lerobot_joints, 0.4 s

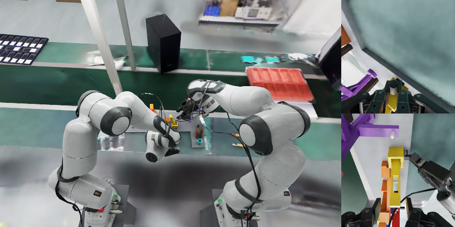R joints 1 14 21 -130 57 142 61, 490 -43 181, -3 61 -79, -100 -7 -1, 45. L joints -18 33 -25 -137 154 132 -24, 439 -26 40, 74 -34 -58, -7 82 -57, 15. Camera -132 6 1185, 53 0 -85, 4 -100 2
{"right_j1.pos": 1.4, "right_j2.pos": 14.2, "right_j3.pos": 21.0, "right_j4.pos": -129.6, "right_j5.pos": 56.7, "right_j6.pos": 141.8, "right_j7.pos": 60.9, "right_grip.pos": 51, "left_j1.pos": -17.8, "left_j2.pos": 33.1, "left_j3.pos": -24.7, "left_j4.pos": -136.6, "left_j5.pos": 154.0, "left_j6.pos": 132.5, "left_j7.pos": -23.5, "left_grip.pos": 16}

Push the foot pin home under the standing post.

{"right_j1.pos": 1.4, "right_j2.pos": 14.2, "right_j3.pos": 21.0, "right_j4.pos": -129.6, "right_j5.pos": 56.7, "right_j6.pos": 141.8, "right_j7.pos": 60.9, "right_grip.pos": 51, "left_j1.pos": -17.8, "left_j2.pos": 33.2, "left_j3.pos": -24.5, "left_j4.pos": -136.4, "left_j5.pos": 154.2, "left_j6.pos": 132.5, "left_j7.pos": -23.7, "left_grip.pos": 0}
